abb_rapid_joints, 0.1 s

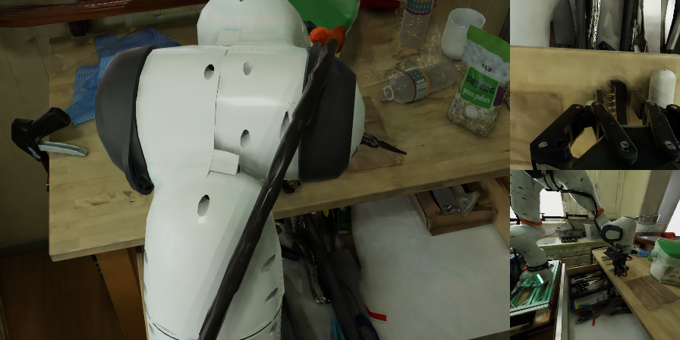R joints -11 17 -9 -124 5 141 -29, 528 -196 12, -1 0 -100, -9 100 0, 42. Camera -190 2 860, 66 -13 -74, -19 -98 0
MoveAbsJ [-11.1,17.4,-9.3,-124.0,4.9,140.7,-29.1], vmax, fine, tool0;
g_MoveTo 42.4;

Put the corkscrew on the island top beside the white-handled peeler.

MoveAbsJ [-11.0,16.6,-9.4,-124.0,4.6,139.9,-29.0], vmax, fine, tool0;
g_MoveTo 41.7;
